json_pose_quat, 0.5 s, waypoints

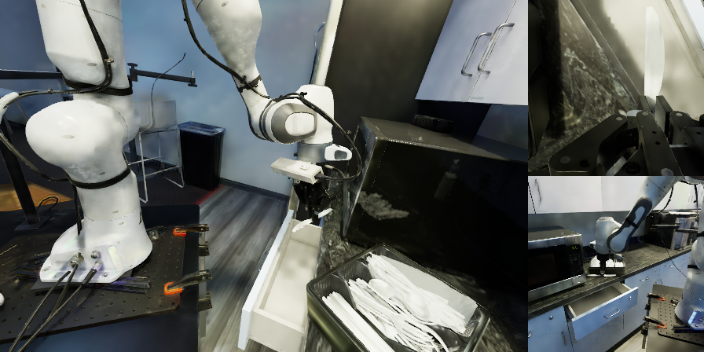R 509 -69 103, 14 -13 -98, -35 92 -18, 11. Camera 190 -509 431, 31 87 -39, 95 -28 12
{"arm": {"position": [0.509, -0.069, 0.103], "rotation": [0.056, -0.185, 0.978, -0.079], "gripper": 0.011}}

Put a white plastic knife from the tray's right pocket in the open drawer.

{"arm": {"position": [0.534, -0.040, -0.079], "rotation": [0.096, -0.205, 0.968, -0.108], "gripper": 0.000}}
